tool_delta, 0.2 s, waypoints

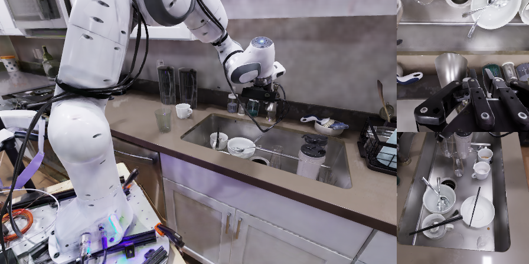R 309 323 887, 27 83 49, -87 -1 49, 18. Camera 486, 0 47 88, 100 1 0

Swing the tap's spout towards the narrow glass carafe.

R491474511501499500501
